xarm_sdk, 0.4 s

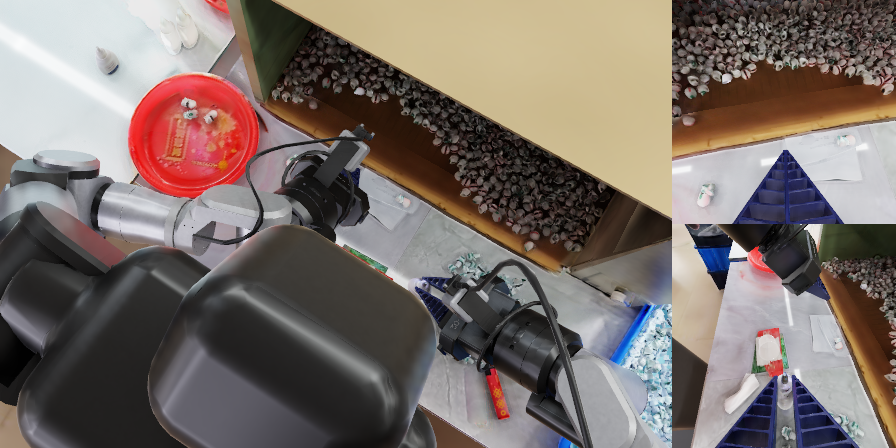R 240 -94 116, 6 83 -56, 100 -7 0, 16. L 341 81 60, 70 -9 -71, -12 -99 1, 0. Camera 87 -45 1139, 15 10 -98, 54 -84 0
right.set_servo_cartesian([240.4, -94.2, 116.2, -179.7, -55.9, 85.6])
right.set_gripper_position(130)
left.set_servo_cartesian([341.2, 80.8, 60.2, 179.6, -44.7, -6.6])
left.set_gripper_position(0)

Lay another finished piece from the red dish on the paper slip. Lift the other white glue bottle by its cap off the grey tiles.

right.set_servo_cartesian([240.0, -94.1, 116.1, -179.6, -55.9, 85.6])
right.set_gripper_position(76)
left.set_servo_cartesian([309.0, 159.6, 58.2, 179.9, -25.9, -7.8])
left.set_gripper_position(197)
